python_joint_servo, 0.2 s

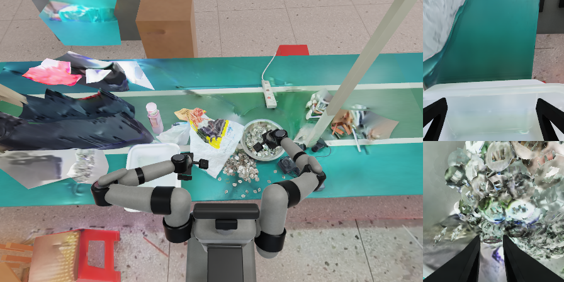R joints -43 42 -54 -74 -41 -5 -65, 507 -291 68, 8 -15 -98, 87 48 0, 23. L joints -55 72 -75 -142 -7 58 -58, 305 170 193, 1 -1 -100, -100 4 -1, 89. Camera -159 29 1352, 48 2 -88, 0 -100 -2
right.servo_j([-0.754, 0.731, -0.941, -1.294, -0.716, -0.081, -1.134])
right.gripper.move(0.023)
left.servo_j([-0.953, 1.263, -1.312, -2.475, -0.126, 1.007, -1.005])
left.gripper.move(0.089)

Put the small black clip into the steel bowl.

right.servo_j([-0.800, 0.835, -0.989, -1.432, -0.659, -0.070, -1.151])
right.gripper.move(0.033)
